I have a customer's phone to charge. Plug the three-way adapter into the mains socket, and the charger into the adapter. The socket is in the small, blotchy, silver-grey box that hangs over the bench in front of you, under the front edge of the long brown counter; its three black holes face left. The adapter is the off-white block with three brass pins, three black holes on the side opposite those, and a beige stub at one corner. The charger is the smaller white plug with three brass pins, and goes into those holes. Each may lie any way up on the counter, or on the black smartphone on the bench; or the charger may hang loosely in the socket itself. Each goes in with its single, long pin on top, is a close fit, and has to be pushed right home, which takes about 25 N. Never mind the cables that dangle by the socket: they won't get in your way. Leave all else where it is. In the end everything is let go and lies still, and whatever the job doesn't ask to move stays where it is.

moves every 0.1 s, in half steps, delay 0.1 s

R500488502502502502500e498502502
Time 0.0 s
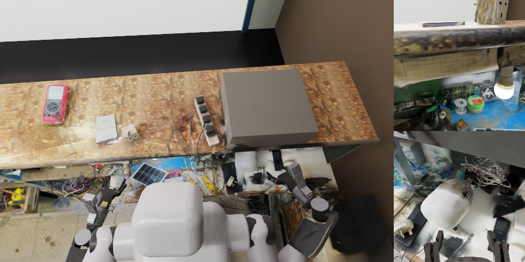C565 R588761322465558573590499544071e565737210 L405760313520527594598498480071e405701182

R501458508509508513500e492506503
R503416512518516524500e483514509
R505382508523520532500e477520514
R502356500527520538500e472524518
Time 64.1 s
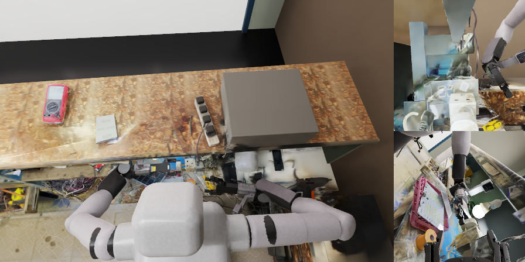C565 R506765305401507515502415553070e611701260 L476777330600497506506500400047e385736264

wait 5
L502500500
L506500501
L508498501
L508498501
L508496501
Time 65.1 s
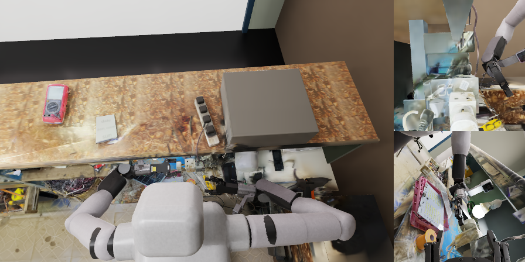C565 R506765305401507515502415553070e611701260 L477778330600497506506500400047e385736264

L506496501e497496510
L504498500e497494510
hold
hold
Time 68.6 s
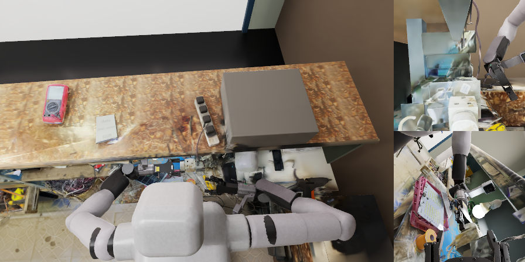C565 R506765305401507515502415553070e611701260 L481777331600497508508500400047e385736265

L510498501
L512498501
L512498501
L514498501
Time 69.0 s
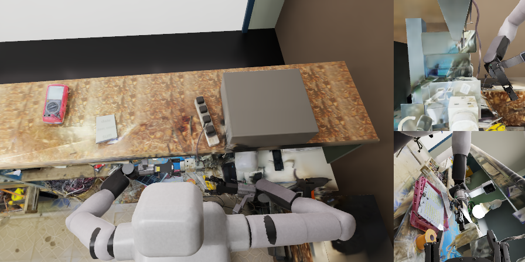C565 R506765305401507515502415553070e611701260 L482777331600497508508500400047e386736265

L508500501
L506498501
L504498500
L500498500
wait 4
L502498500500500500516
L502500500500500500516
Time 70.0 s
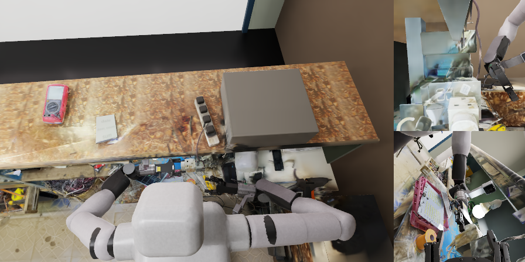C565 R506765305401507515502415553070e611701260 L482777331600497508508500400048e386736265

L500500500500500500514
hold
hold
hold
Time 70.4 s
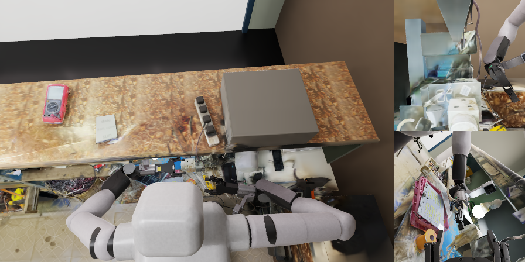C565 R506765305401507515502415553070e611701260 L482777331600497508508500400062e385736265

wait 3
L486502499
L470502497
L462502499
L462502497
L467496481
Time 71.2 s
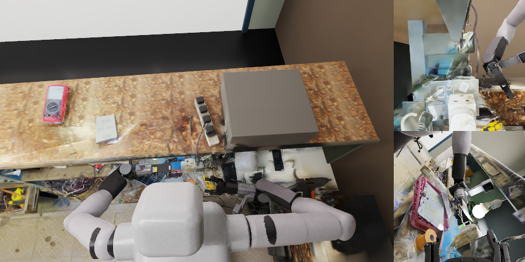C565 R506765305401507515502415553070e611701260 L476777330600497507507500400062e383734264

L474492470
L484494475
L492492479
L496490480
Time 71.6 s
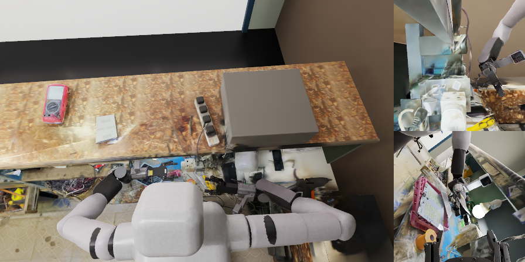C565 R506765305401507515502415553070e611701260 L473776325600497508508500400062e380732260

L498492478
L498494482
L497496486e490488501
L499496488e490488501
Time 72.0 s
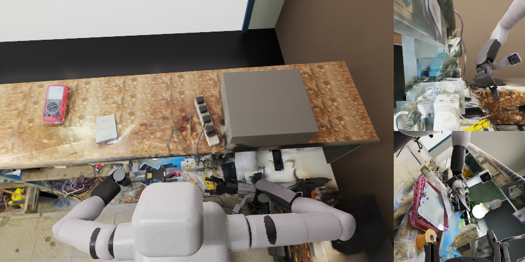C565 R506765305401507515502415553070e611701260 L472775321600497508508500400062e377730258

L499496488
L499494488
L499496486
L499498492
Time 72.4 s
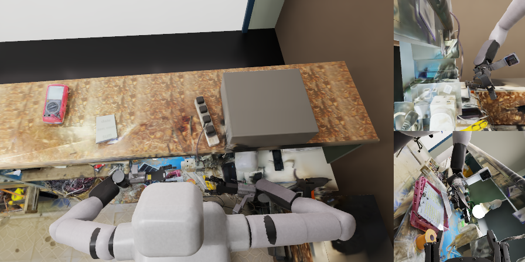C565 R506765305401507515502415553070e611701260 L472774319600497508508500400062e376728258

L500500496
hold
hold
hold
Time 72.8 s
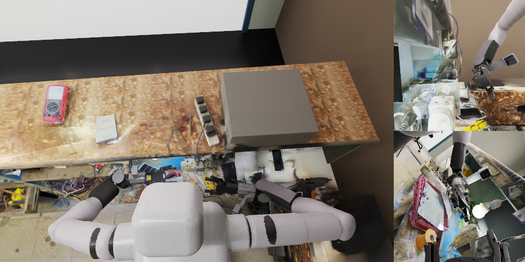C565 R506765305401507515502415553070e611701260 L472774319600497508508500400062e376728258

hold
hold
hold
hold
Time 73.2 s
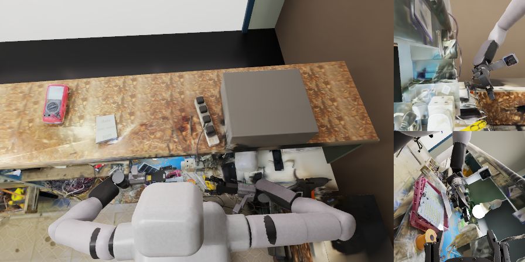C565 R506765305401507515502415553070e611701260 L472774319600497508508500400062e376728257

hold
hold
hold
hold
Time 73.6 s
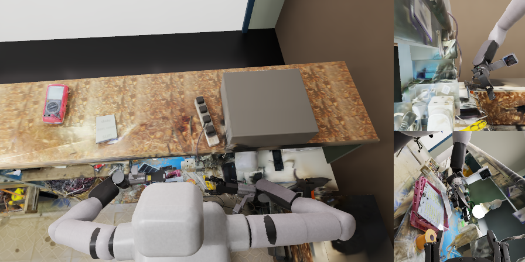C565 R506765305401507515502415553070e611701260 L472774319600497508508500400062e376728257

hold
hold
hold
hold
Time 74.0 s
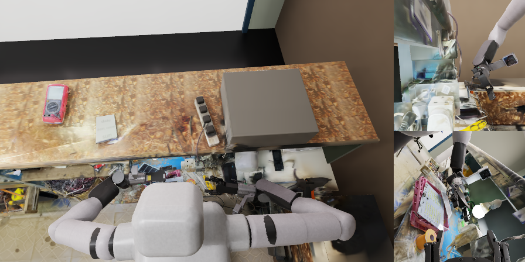C565 R506765305401507515502415553070e611701260 L472774319600497508508500400062e376728257

done
